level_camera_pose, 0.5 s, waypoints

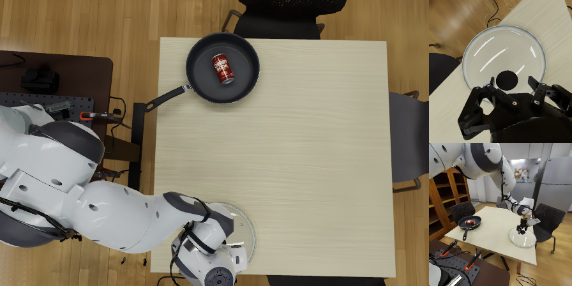R 2 1036 -246, -2 100 1, -75 -3 66, 87. Camera 1103, 0 99 10, 100 0 0
R501759188498600501425497566087

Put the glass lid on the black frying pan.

R502760187500600500425500566087
